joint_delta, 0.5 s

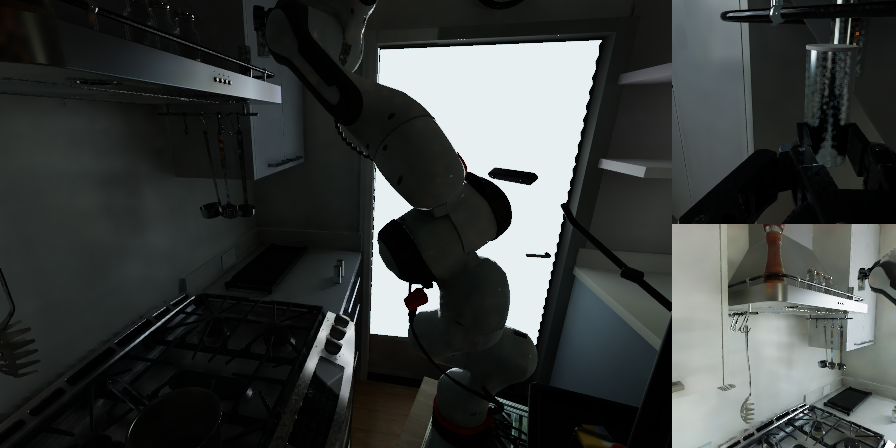R joints -85 -35 44 -72 40 140 -7, 545 -16 917, 95 -32 0, 32 95 0, 31. Camera -59 660 694, 49 -82 -30, -86 -51 0

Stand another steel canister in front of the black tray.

R692492393312614586303469
